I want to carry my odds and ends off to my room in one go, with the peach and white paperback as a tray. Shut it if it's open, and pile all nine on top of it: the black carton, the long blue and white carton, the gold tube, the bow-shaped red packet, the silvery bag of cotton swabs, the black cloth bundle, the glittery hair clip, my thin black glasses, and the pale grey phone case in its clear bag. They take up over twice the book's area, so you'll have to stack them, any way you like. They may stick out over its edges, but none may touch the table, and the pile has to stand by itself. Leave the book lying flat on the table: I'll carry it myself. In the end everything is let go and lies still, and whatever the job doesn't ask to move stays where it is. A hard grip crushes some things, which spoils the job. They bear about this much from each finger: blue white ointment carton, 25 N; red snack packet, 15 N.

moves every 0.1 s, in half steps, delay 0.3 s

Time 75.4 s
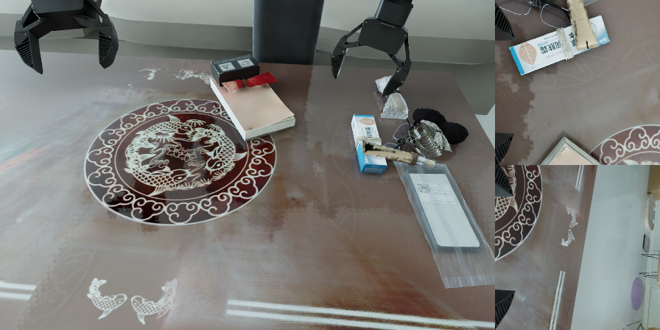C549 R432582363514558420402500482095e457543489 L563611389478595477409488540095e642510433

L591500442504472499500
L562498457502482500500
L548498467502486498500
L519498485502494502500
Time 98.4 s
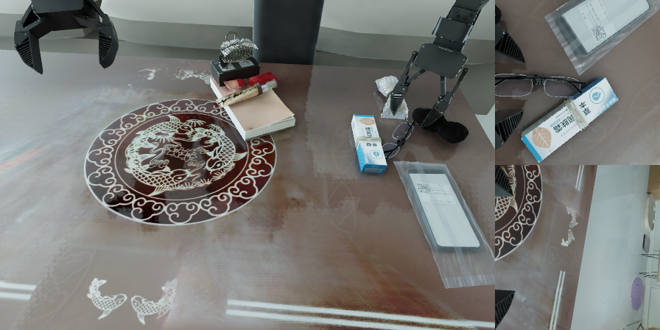C549 R432582363514558420402500482095e457543489 L584618381473590466422500562053e648506441

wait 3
L491510490
L486520483
L483520481
L491514488
L494512493
L497514495
L495516495
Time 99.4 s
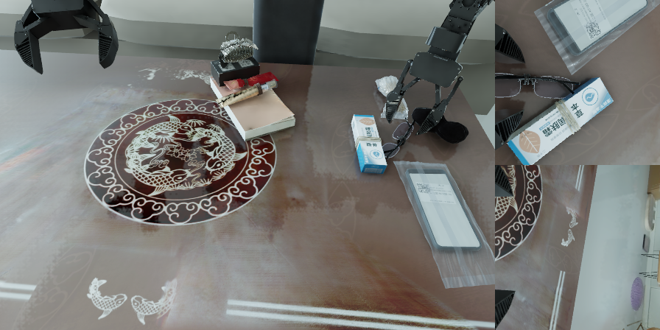C549 R432582363514558420402500482095e457543489 L581621378473590466422500562053e646509440

L495514495
L495514495
L497514495
L497510497
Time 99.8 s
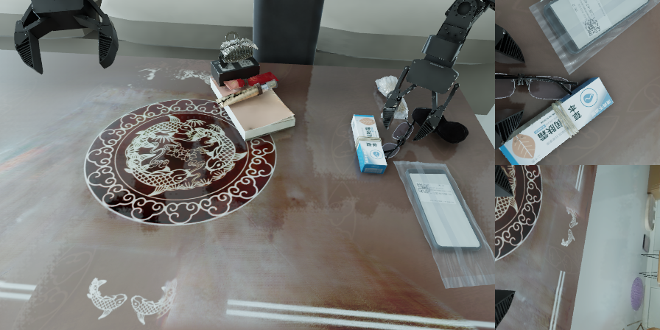C549 R432582363514558420402500482095e457543489 L581624377473590466422500562053e644511439

L498504498500502500495
L498500498500502500495
L500500498500500500493
L500502500500500500493
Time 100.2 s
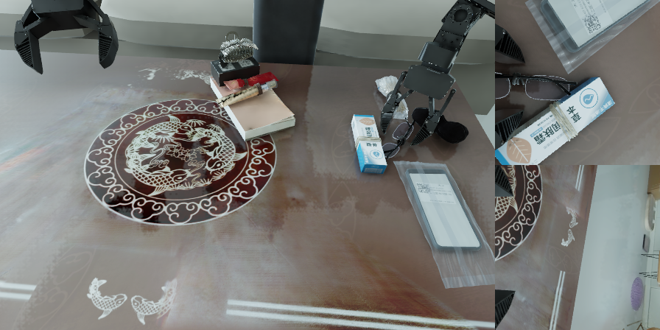C549 R432582363514558420402500482095e457543489 L580626376473590466422500562052e643512438

L500502502500500500493
L498500502500500500493
L500500500500500500493
L500500500500500500493
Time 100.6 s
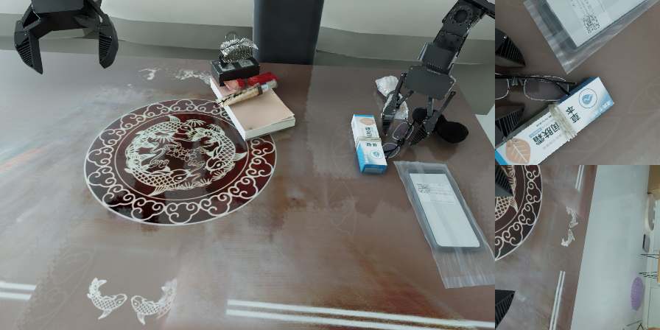C549 R432582363514558420402500482095e457543489 L580626376473590466422500562044e643512438

L500500500500500500493
L500500500500500500493
L500500500500500500493
L500500500500500500493
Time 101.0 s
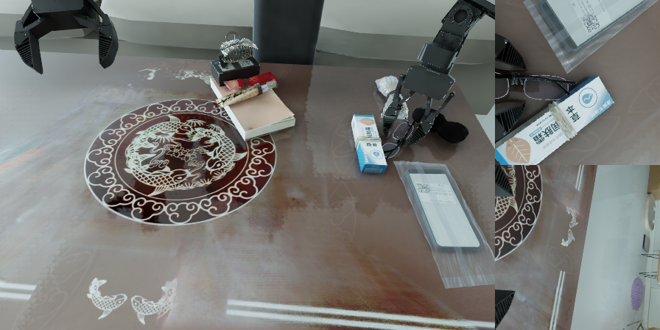C549 R432582363514558420402500482095e457543489 L580626376473590466422500562036e643512438

L500500500500500500493
L500500500500500500493
L500500500500500500493
L500500502500500500493
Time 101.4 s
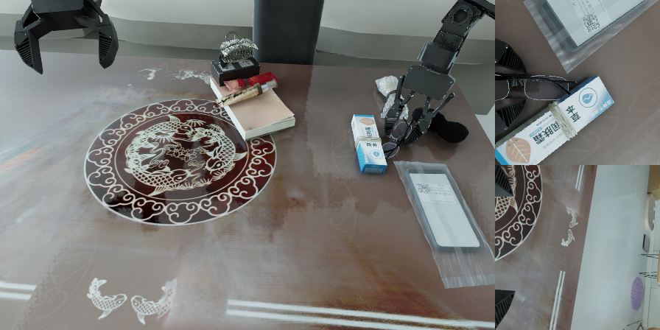C549 R432582363514558420402500482095e457543489 L580626376473590466422500562027e643512438

L500502502500500500493
L500502502500500500493
L503502503500500498493
L503502503502500498493
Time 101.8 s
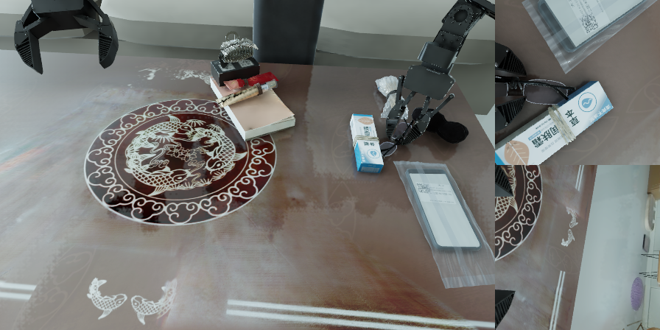C549 R432582363514558420402500482095e457543489 L580626375472590466422500562022e643512438

L501502504502502500493
L503504503500500500495
L502502502500500500494
hold
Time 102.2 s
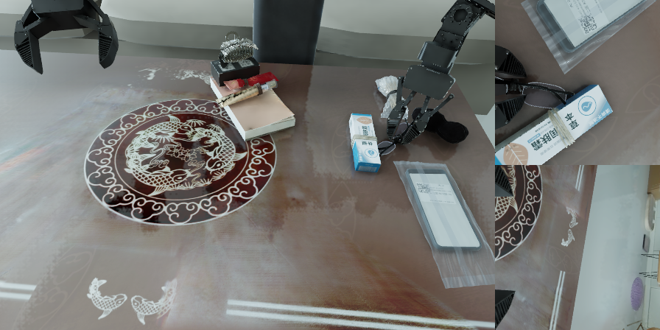C549 R432582363514558420402500482095e457543489 L580626376472590466422500563018e643512438

hold
hold
L502502502500500500506
hold
